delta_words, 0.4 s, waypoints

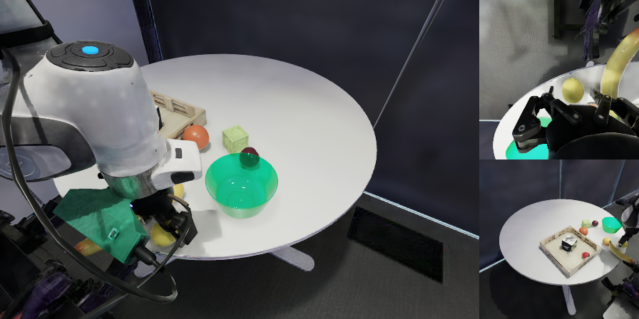R -139 433 231, 0 100 0, -86 0 52, 88. Camera 463, 1 71 71, 100 -1 0

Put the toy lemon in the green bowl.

R right 0 tipaway 0 close 43
